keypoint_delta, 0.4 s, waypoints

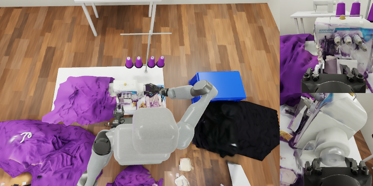R 63 1297 476, -78 53 34, -2 -56 83, 66. L -174 1256 282, 2 43 90, 100 0 -2, 49. Camera 1403, 1 95 31, 100 -1 0

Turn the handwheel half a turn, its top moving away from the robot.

R500491521501496462501538470 L500500500505500500496500500
